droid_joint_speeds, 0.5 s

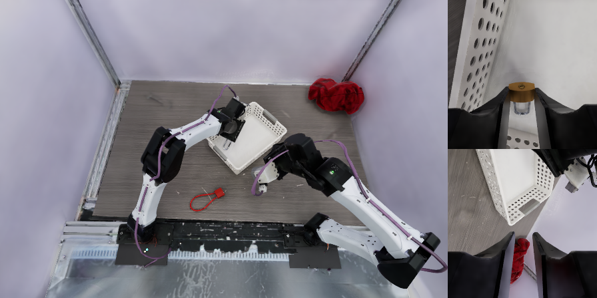R joints 40 54 56 -46 2 -89, 242 -154 225, 55 44 -71, 55 44 71, 25. L joints -39 126 99 -33 -6 -8, 407 -9 46, 45 -24 -86, -49 -87 -1, 30. Camera -138 22 933, 48 0 -88, 1 -100 1

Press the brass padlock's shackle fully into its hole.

[0.00, 0.00, 0.00, 0.00, 0.00, 0.00, 0.73, 0.00, 0.00, 0.00, 0.00, 0.00, 0.00, 1.00]
